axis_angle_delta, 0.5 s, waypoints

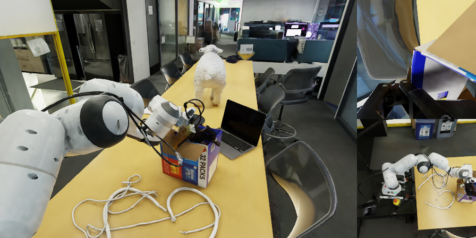R 786 -180 170, 11 -78 -62, 9 63 -77, 70. Camera -7 -272 706, 85 27 -44, 30 -95 -1

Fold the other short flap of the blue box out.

position: 0.0 0.9 -0.1; rotation: 0.98 -0.22 0.00 10.7; gripper: 5.2
